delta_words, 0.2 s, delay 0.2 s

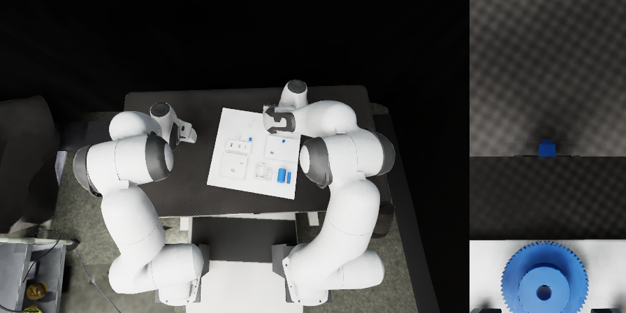R 218 1130 554, -1 100 -1, 98 1 -18, 52. L -272 1150 477, 0 100 0, 98 0 -18, 9. Camera 1173, 0 95 32, 100 0 0

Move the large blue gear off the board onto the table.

R down 9 away 12 tipaway 1 open 1 L right 0 close 9
